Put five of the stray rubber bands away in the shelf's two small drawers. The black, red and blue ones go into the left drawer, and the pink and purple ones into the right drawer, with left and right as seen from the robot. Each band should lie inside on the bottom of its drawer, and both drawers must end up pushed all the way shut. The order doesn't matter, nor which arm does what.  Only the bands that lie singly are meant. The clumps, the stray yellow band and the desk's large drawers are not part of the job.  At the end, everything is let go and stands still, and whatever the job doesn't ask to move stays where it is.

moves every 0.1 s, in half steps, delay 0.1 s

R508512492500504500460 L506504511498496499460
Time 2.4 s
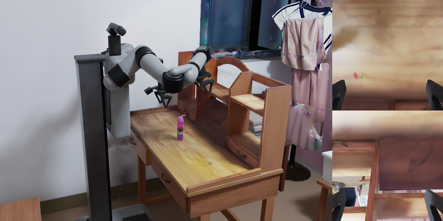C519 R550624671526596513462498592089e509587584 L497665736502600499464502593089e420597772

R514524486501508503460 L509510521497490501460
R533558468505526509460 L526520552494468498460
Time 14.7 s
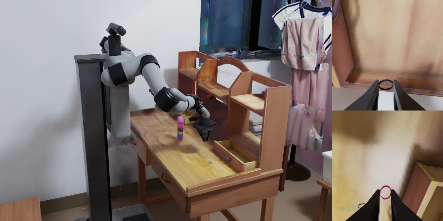C519 R555685653510599507584488553013e502605581 L492682797510599513408514463016e414585772

R623492460509520484490 L624514519493502480490
R621512468506518485490 L619538516494502482490
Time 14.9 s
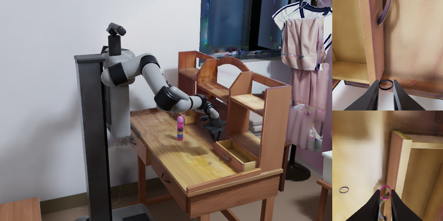C519 R568683647517598508588481544013e503605581 L504681801517598513409521463016e415599772

R588542491506510490490 L596554507495502487490
R562560508505504493490 L573556502495502491490
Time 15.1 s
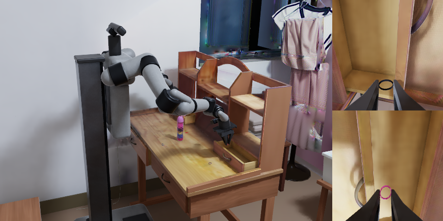C519 R580686643522597508590477538013e504609584 L514687803522597511410524463016e420614769

R534562516 L545550506
R518560518 L530548506
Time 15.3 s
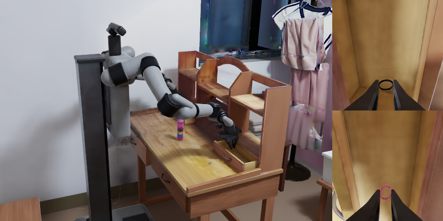C519 R585692643523597508590476536013e505614588 L520694803523597509411525462016e426621766

R513540516 L521534502
R512526513 L515524500
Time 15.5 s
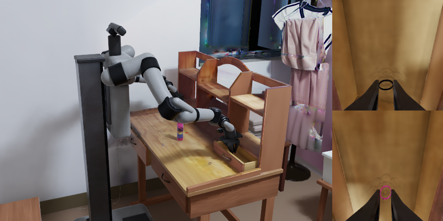C519 R586698644523597508590476536013e506618591 L521698804523597509411525462016e430624765

R510508508503498497514 L512506503503502499514
R507498505503498497508 L507498505503502499508
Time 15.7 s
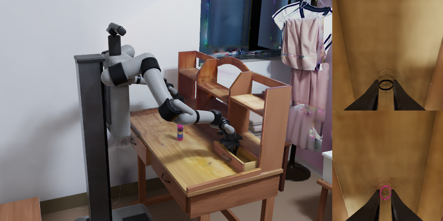C519 R587701645522597509590476536013e506620593 L522701804523597509411525462016e431625764

R505494504501498498506 L503496503501502498506
R503496503 L503496503
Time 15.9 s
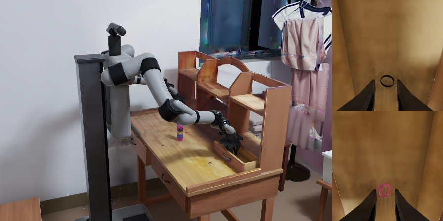C519 R587701645523597509590475537020e506620593 L523701804524597509411525462023e432625764

R504496502 L501498503
R504496502 L500498504
